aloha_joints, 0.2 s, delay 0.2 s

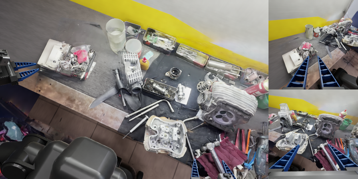R joints 51 -57 -95 -124 54 -76 66, 241 -417 213, 77 28 -58, 36 -93 3, 101. L joints 42 71 80 -110 -44 -73 -59, 302 382 241, 71 -53 -46, -55 -83 11, 27. Camera 182 -132 1004, 26 11 -96, 41 -91 0
[0.740, 1.244, 1.389, -1.918, -0.773, -1.276, -1.031, 0.27, 0.885, -0.993, -1.664, -2.168, 0.951, -1.329, 1.155, 1.00]

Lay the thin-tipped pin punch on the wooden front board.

[0.621, 1.212, 1.256, -1.896, -0.769, -1.272, -1.093, 0.26, 0.885, -0.993, -1.664, -2.168, 0.951, -1.329, 1.155, 1.00]
